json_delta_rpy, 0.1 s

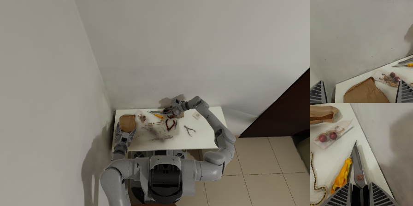R 583 -30 33, 15 69 -71, 98 -20 0, 29. L 360 249 193, 92 -3 -38, -14 -95 -28, 119. Camera -190 46 1340, 55 1 -83, 3 -100 1

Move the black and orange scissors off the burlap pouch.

{"right": {"position": {"x": -1.2, "y": -8.8, "z": 10.7}, "rotation": {"roll": -0.1, "pitch": -0.1, "yaw": -0.9}, "grip": 0.15}}
